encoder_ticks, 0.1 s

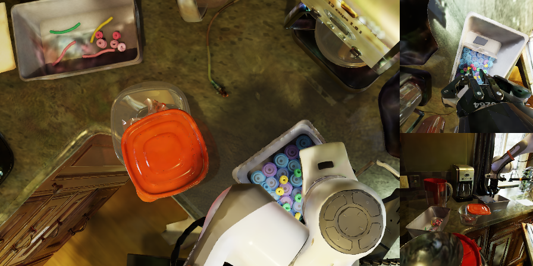R joints -20 -3 -16 -134 0 133 -94, 407 -293 106, 0 0 -100, -85 52 0, 28. Camera 468 -213 999, 5 16 -99, 6 -99 -16
1818,2019,1868,524,2048,3561,975,28

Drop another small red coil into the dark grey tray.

1819,2053,1868,511,2059,3606,967,28
